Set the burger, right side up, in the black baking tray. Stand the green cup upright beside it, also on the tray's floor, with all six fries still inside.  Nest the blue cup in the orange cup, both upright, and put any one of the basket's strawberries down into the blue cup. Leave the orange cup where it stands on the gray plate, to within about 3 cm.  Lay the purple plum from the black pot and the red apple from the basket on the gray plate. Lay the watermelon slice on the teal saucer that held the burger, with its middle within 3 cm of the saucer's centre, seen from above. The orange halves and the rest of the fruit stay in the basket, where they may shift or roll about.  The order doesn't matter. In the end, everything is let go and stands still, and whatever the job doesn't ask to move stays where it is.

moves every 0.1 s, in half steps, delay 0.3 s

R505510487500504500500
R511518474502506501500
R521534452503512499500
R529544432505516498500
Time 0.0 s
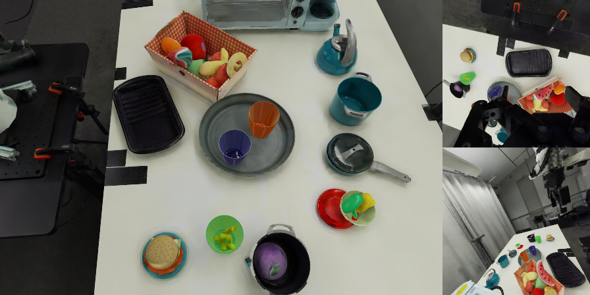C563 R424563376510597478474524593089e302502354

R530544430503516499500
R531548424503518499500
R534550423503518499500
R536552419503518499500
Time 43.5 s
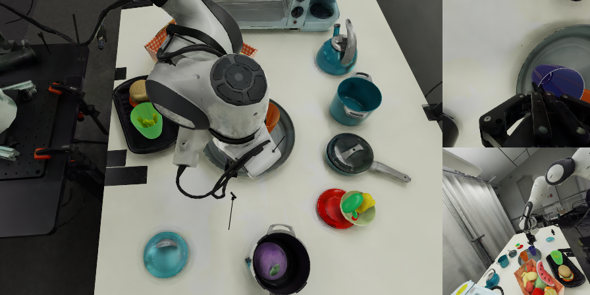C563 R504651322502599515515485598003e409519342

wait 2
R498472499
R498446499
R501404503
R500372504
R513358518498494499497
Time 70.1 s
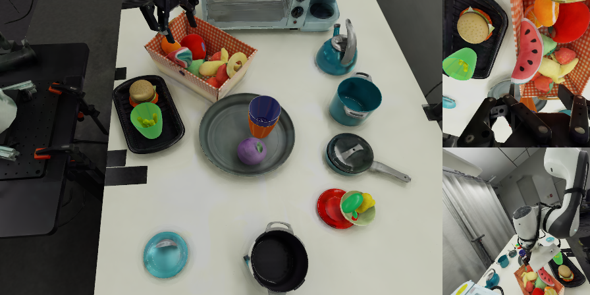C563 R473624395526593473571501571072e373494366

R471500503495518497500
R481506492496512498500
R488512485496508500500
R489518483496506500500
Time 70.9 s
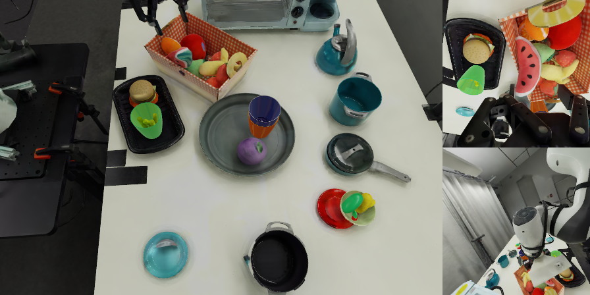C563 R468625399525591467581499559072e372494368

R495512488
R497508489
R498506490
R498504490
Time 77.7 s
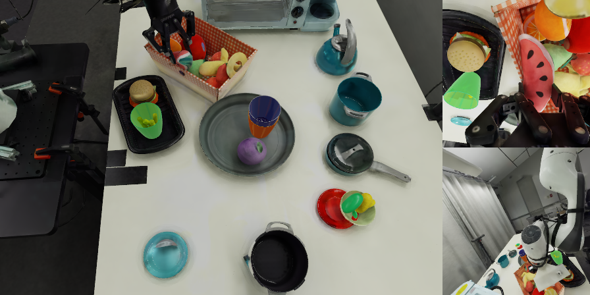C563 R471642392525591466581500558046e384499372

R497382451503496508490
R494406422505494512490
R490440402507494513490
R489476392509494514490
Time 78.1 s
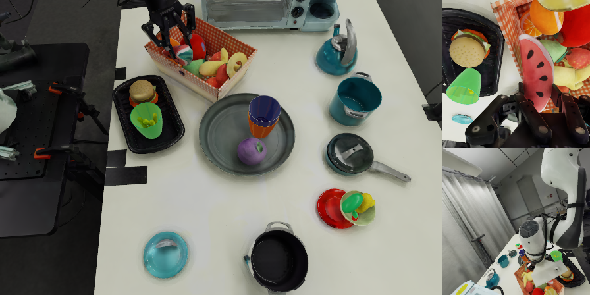C563 R472635391525591468582498557046e380497370

R489498422507494513490
R495510432510492512490
R500516432512490511490
R503520422514490512490
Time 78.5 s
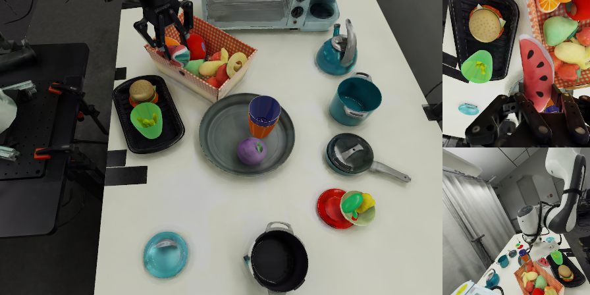C563 R471625378521593471582500558046e371493362

R505514435510492507490
R507514431510492507490
R506516429511492508490
R507518418512490511490
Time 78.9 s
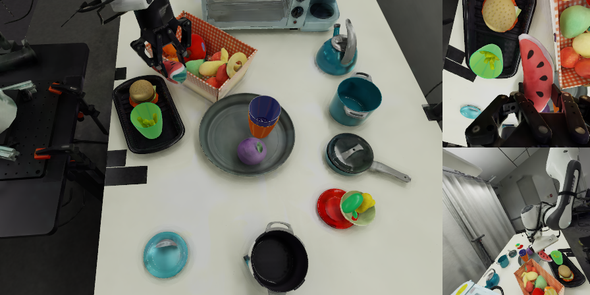C563 R470628367516596476581501559046e371492359

R509516432509492509490
R512518430509492509490
R511524427511492508490
R512528416512490511490
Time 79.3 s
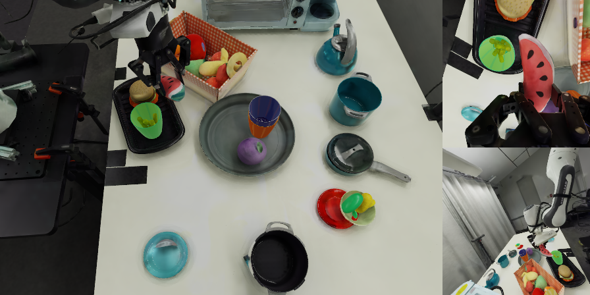C563 R469630354512598482580501560046e371492357

R515524429510492507490
R519524424507492508490
R523526422509492509490
R524528411511490510490
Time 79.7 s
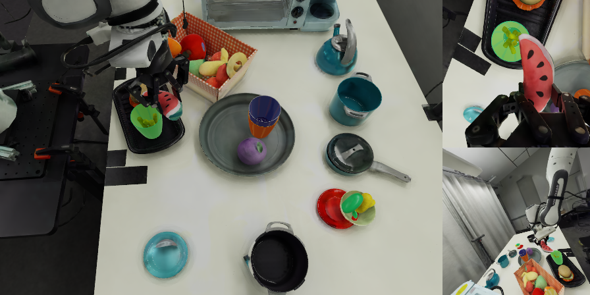C563 R467632345508599488579501561046e373493355

R523524426509492509490
R520526423508492511490
R519526422511492513490
R517528412512490515490
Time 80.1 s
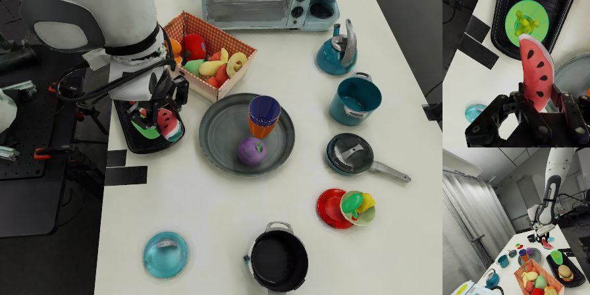C563 R467635334505600493578500563046e376494353

R518522428510492515490
R519524424510492515490
R518526423513492514490
R519530413515490515490
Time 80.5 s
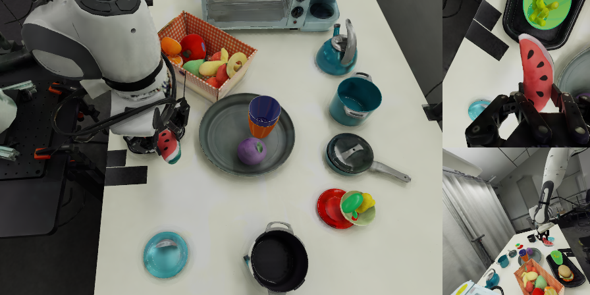C563 R467637322502600497577500564046e381496350

R518526428512492511490
R519528424514492512490
R518530423514492512490
R520530415517490516490
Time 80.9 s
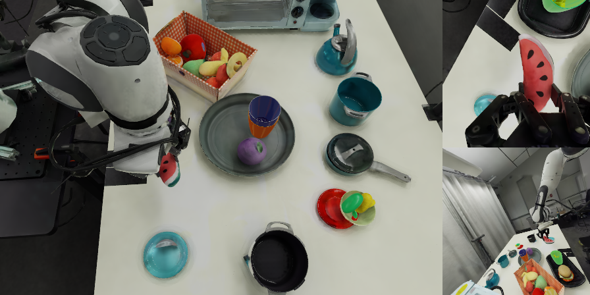C563 R467640311497600501576501565046e386499347

R520526432514492512490
R520528427514492512490
R520532423517492511490
R519534413519492512490
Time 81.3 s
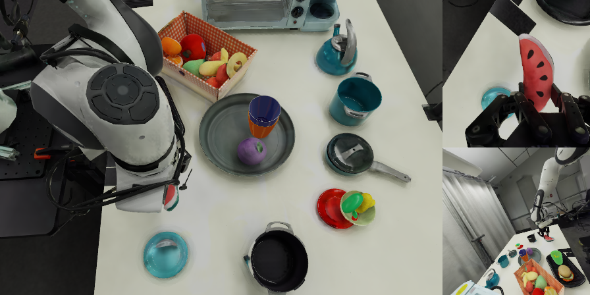C563 R466642299492600506575502567046e391502342

R519530429515492510490
R521532425517492511490
R521532425517492511490
R522534419519492512490
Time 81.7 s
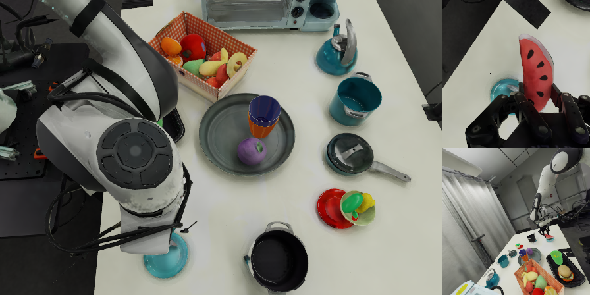C563 R466644288487599510574502568045e396508337

R521532430516492508490
R522542441514494507490
R521548457515494506490
R522548466513494505490
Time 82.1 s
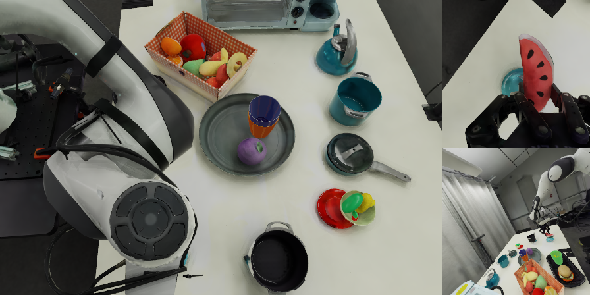C563 R466647277482597515572503569045e401514331

R521546473513494505490
R520538479512494502490
R520534488511494501490
R518532496511496501490
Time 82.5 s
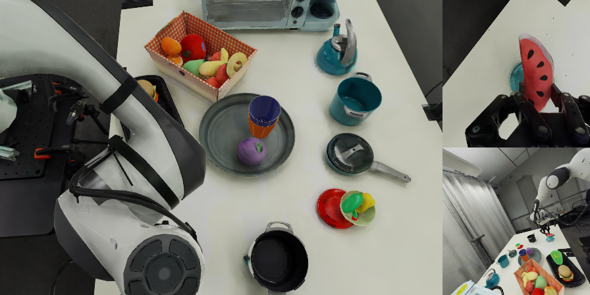C563 R466651270479596517572503570045e405520326

R518532500511496501490
R517532502510496498490
R517532502510496498490
R517530502510496498490
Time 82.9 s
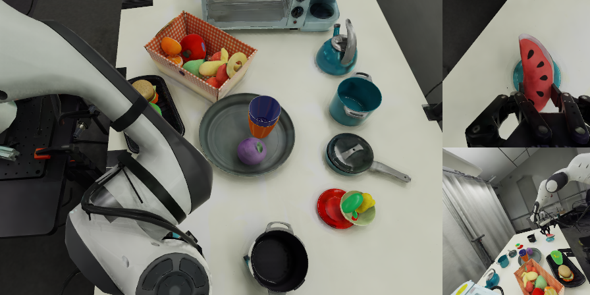C563 R466655267477596518571504570045e408525324

R517524502510498498490
R518520500508498497490
R518516500508498497490
R518514500508498497490
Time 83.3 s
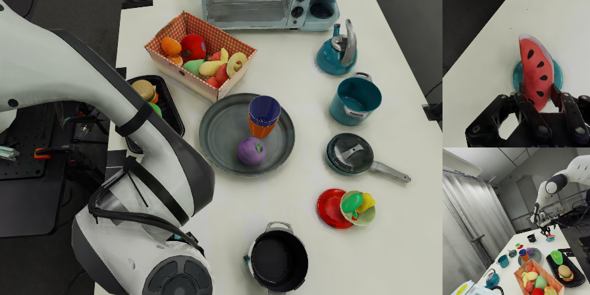C563 R466657268477596518571504571045e409526323

R517514502508498497530
R513514500508496497530
R509510500505498498530
R507504499504498500522
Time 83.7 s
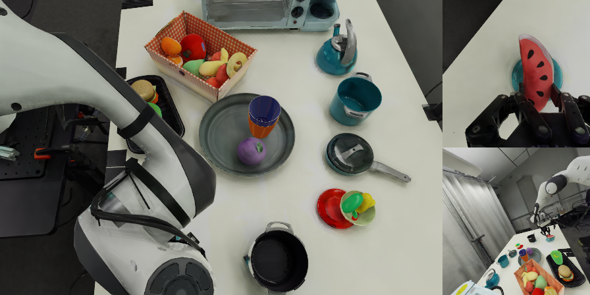C563 R467659268477595519571502571045e409527322

R504500502502498501513
R502496501
R501496503
R497498501
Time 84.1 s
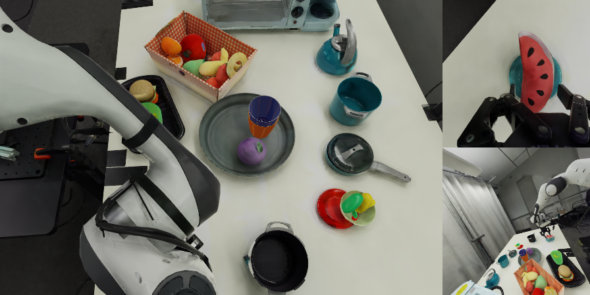C563 R468660267478595522570500571073e410529321

R496498503
R495498502
R495498502
R495498502
R495498502
R495498502
R495498502
R495498502
R497498501
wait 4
R498498499
R496498498
hold
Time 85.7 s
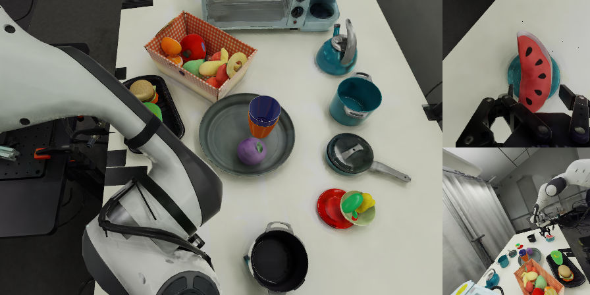C563 R469660268477595522570500572075e410530321

hold
hold
hold
hold
hold
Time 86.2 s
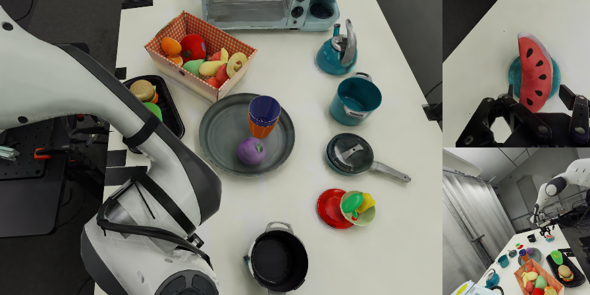C563 R468660268477595522570500572075e409529321

R508474493
R515444488
R523414517502500496500
R526394550
R520414578505500496514
R510442600506500497514
R499470610506502497511
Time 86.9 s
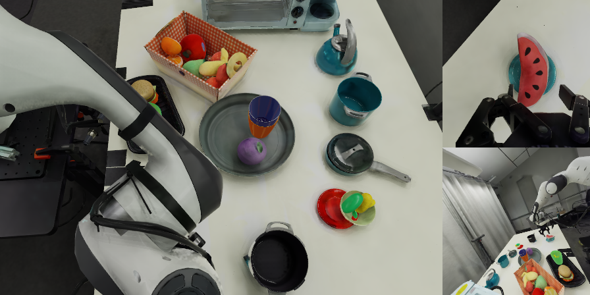C563 R470653268479595521569500572075e408526322

R495488588506504497500
R499494583505504494500
R503494585505506491500
R507490594506506489500
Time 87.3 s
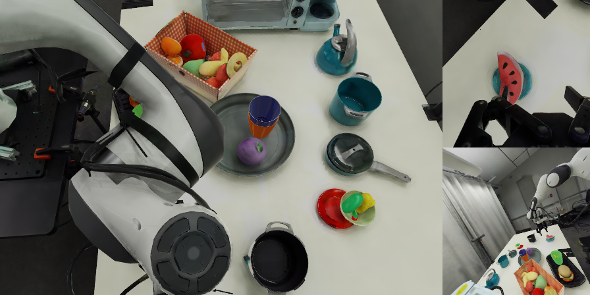C563 R472643282479595522567497575088e404517329

R508490579505506491500
R508486583505506491500
R509486586505506491500
R511486596505506491500
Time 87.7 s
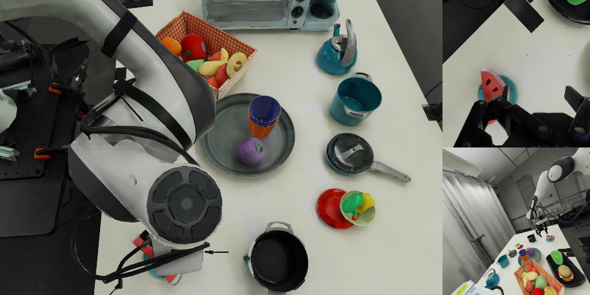C563 R472643292481595524566495575088e402513332

R509488577505506491500
R510488580505506491500
R511488583505506491500
R511486591505506491500
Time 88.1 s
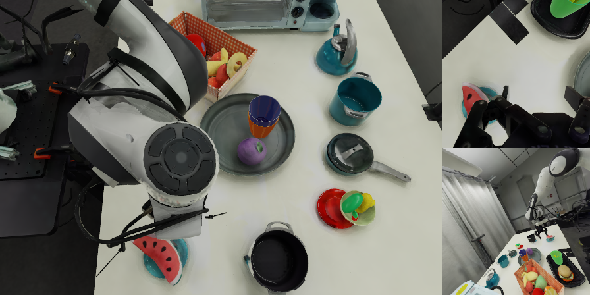C563 R472641304483595525565492576088e398509336

R510488575505506491500
R510486580505506491500
R511486583505506491500
R512484592505506491500
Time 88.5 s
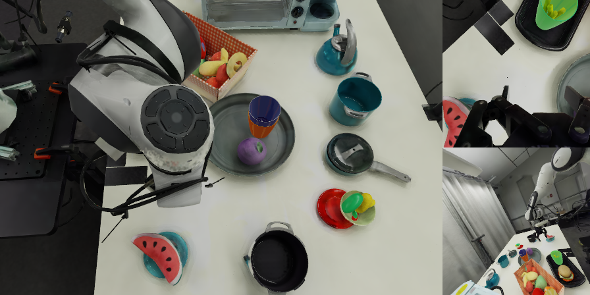C563 R472640316485595527564488576088e395506340

R513486575502506492500
R511486578502506492500
R511486583505506491500
R511484591505506491500
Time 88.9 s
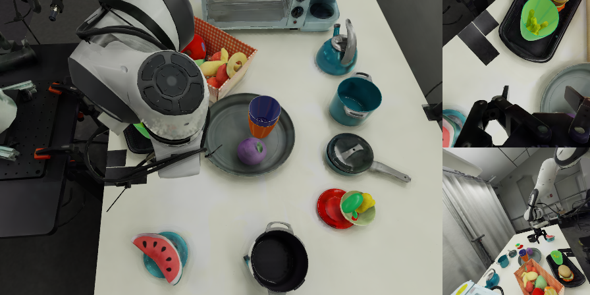C563 R473639328487595529562485577088e393503343

R511486574505508491500
R512486576504508493500
R512484581505506491500
R513484591506506492500
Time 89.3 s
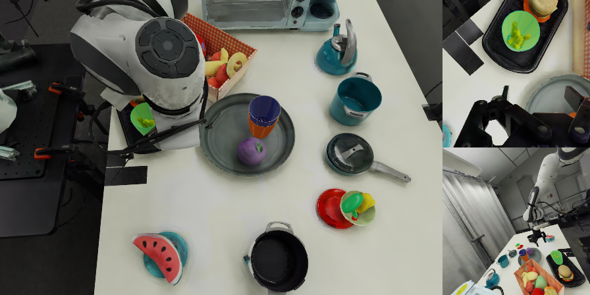C563 R473637340489595530561483577088e390501347

R513486575504506493500
R512486576504506493500
R512484581505508491500
R512484592506508492500
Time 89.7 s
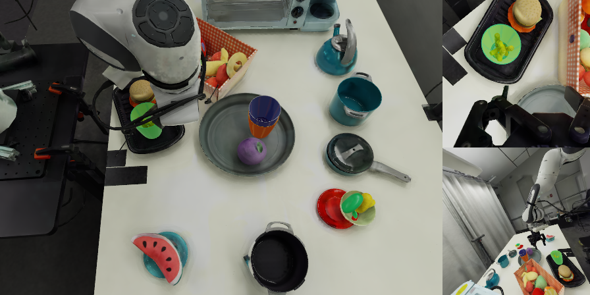C563 R473636351492595532560479577088e387499350

R511486574505506494500
R512484576505506494500
R514484580505506494500
R515484592506506492500
